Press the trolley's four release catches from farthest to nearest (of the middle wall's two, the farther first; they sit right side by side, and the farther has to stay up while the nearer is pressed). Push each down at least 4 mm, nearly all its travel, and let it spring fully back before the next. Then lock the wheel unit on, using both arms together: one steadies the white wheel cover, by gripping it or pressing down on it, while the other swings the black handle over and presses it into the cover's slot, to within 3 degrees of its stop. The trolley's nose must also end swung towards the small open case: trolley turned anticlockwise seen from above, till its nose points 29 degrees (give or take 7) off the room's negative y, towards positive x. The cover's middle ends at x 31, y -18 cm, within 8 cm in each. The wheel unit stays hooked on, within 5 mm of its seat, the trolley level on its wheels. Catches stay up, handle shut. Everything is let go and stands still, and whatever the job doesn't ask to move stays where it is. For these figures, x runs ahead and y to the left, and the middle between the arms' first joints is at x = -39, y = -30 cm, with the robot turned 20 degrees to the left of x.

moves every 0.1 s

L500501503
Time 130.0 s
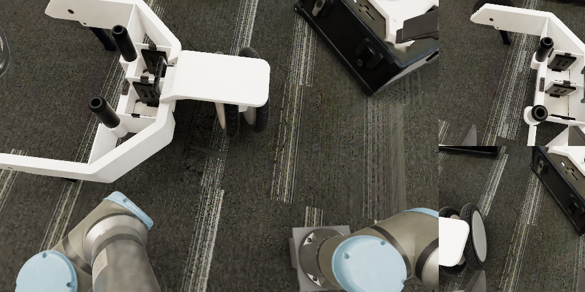C572 R585585329496587549600500508088 L402586320498587549600499506088

L499503510498501498500
L499507522495502497500
L500511535491503496500
L505518548489503496500
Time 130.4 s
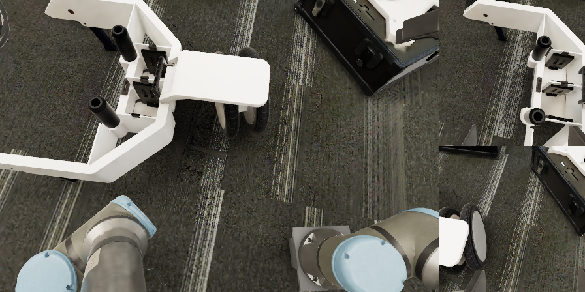C572 R585585329496587549600500508088 L402588326502590544600496504088

L510527559487504496500
L519538569486505497500
L529548575485505498500
L542558578484505500500
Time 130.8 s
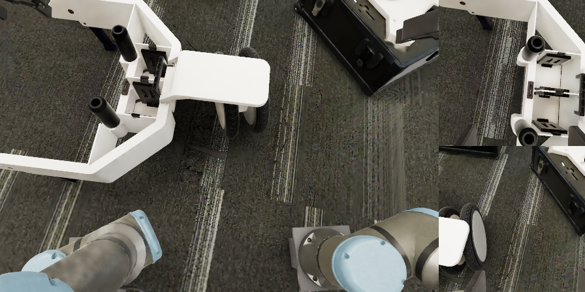C572 R585585329496587549600500508088 L408601350508596528600492499088

L553567575485505502500
L562574570486506504500
L567576559488506505500
L567573548489505506500
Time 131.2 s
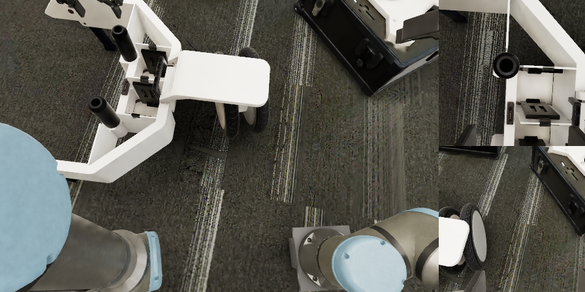C572 R585585329496587549600500508088 L432630378505600508600495493088

L561564535491504505500
L548551525494503504500
L530533514496502503500
L513515506
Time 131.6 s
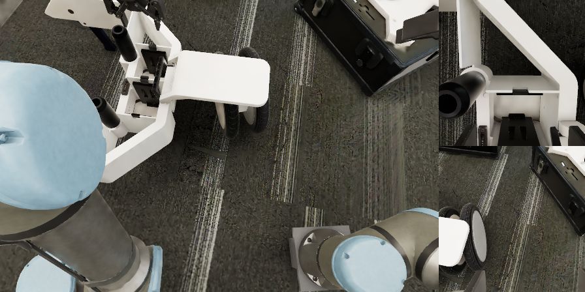C572 R585585329496587549600500508088 L447646386501600500599499490088

L503503502
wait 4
R494503504499500501500
R479512514495501502500
R455525528490502504500
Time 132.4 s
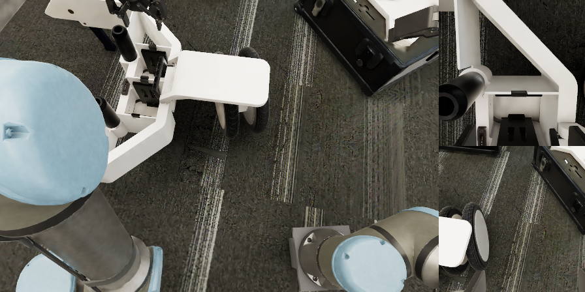C572 R583586330495588548600501508088 L448647387500600500599500490088

R431539538486503505500
R411552540483504505500
R397563535480506504500
R390572525479507501500
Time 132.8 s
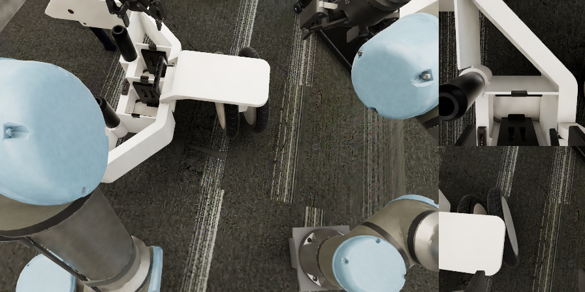C572 R549607344492596526600508500088 L448647387500600500599500490088

R390578513479508499500
R398578502482507497500
R412571493484507496500
R433558489488505495500
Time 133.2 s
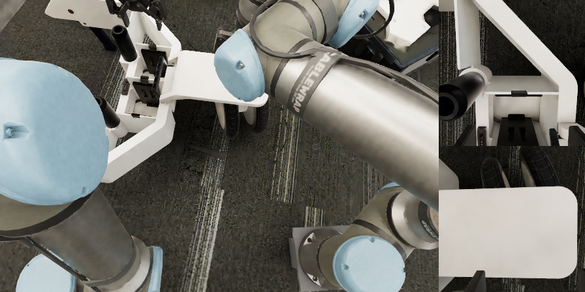C572 R514634344498600504599503490088 L448647387500600500599500490088

R458538491493504496500
R481517496497502498500
R494504499
hold
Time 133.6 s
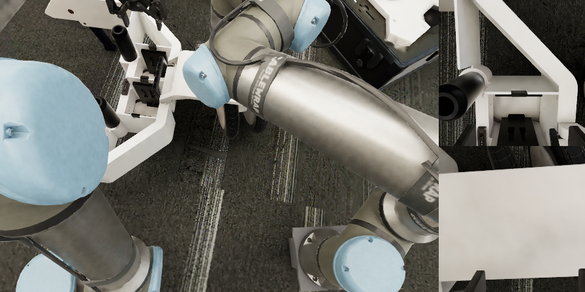C572 R506641343500600500599500488088 L448647387500600500599500490088

hold
hold
R500502500500500500460 L500505500500501500460
R500504500500500500460 L500510500500501500460
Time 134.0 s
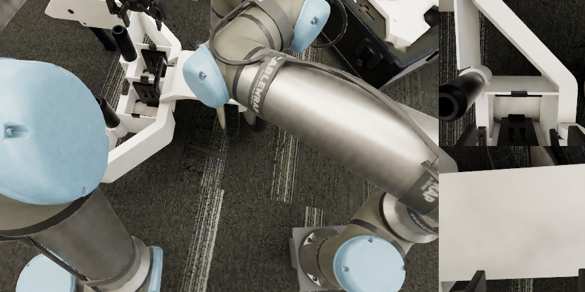C572 R506641343500600500599500488080 L448648387500600500599500489078

R500503501500500500460 L500509500500501500460
R500502500500500500460 L500509500500500500460
R500501500500500500460 L499509500500500500460
R500500500500500500460 L499510500500500500460
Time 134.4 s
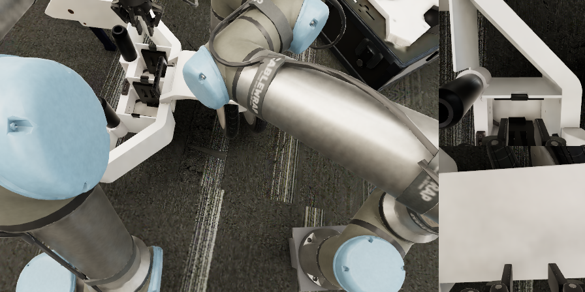C572 R506642343500600500599500488031 L448651387500600500599500489021

R500500500500500500462 L499509499500500500471
R500500500500500500477 L499508499500500500488
R500500500500500500492 L499509499500500500495
L499507500
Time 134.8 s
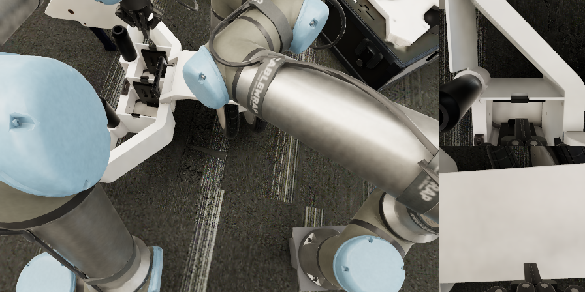C572 R506642343500600500599500488000 L448654387500600500599500489000

L499507500
L499506500
L499506500
L499505500
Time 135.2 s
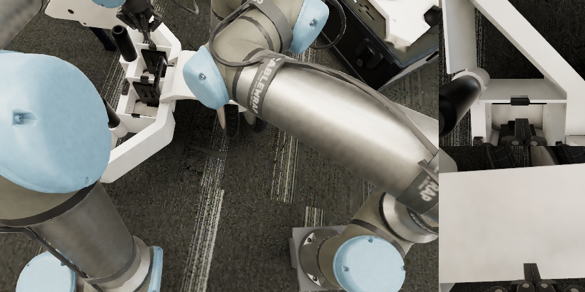C572 R506642343500600500599500488000 L448656387500600500599500489000

L499505500
L499505500
L499504500
L499504500
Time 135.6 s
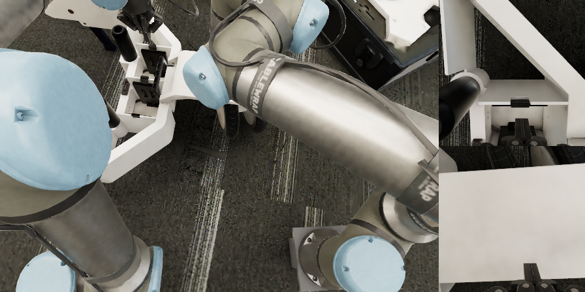C572 R506642343500600500599500488000 L448657387500600500599500489000

L498504499
L498504499
L499503499
L499503500
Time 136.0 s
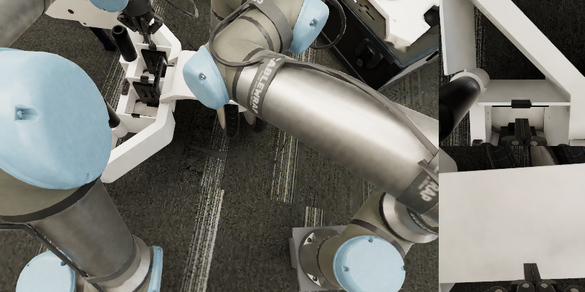C572 R506642343500600500599500488000 L448658387500600500599500489000

L499504500
L499504500
L499503500
L499503500
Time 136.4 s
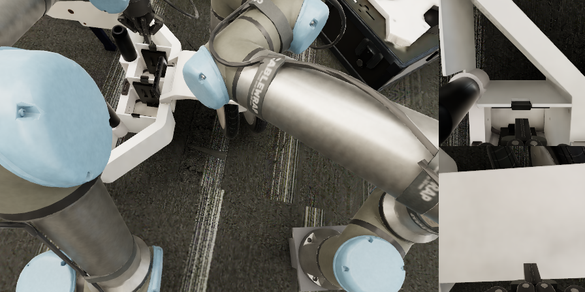C572 R506642343500600500599500488000 L448659387500600500599500489000

L499504500
L499504499500501500500
L499503499
hold
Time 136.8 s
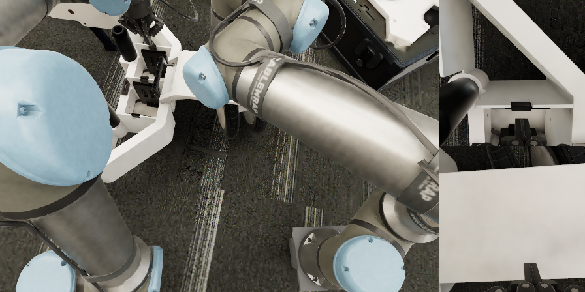C572 R506642343500600500599500488000 L448660387500600500599500488000

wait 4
L501503500
L502506499
L502508499
L502508499500499500500
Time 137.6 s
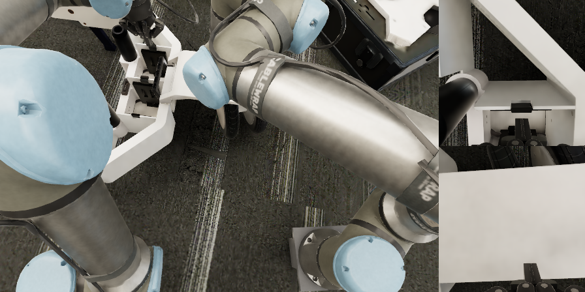C572 R506642343500600500599500488000 L448662387500600500599500488000

L501507500
L502507500
L501507499
L501505499
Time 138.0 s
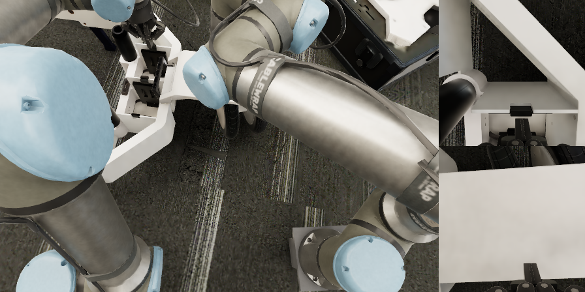C572 R506642343500600500599500488000 L448664387500600500599500489000

L501505499500499500500
L501504500
L501505500
L501504500
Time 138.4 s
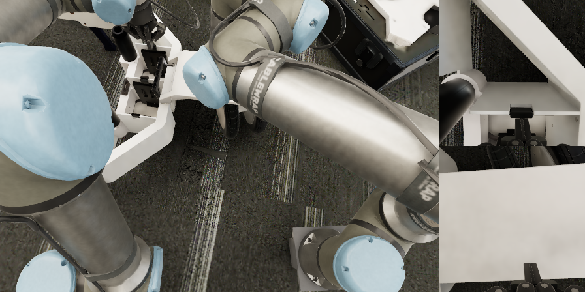C572 R506642343500600500599500488000 L448665387500600500599500490000

L501504500
L501504500
L501504500
L501503500
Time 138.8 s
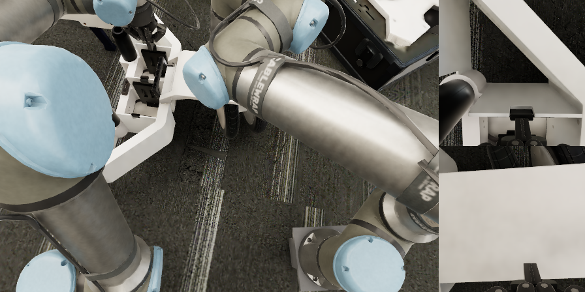C572 R506642343500600500599500488000 L448666387500600500599500490000

L501503500
L501503499
L501504499
L501504499
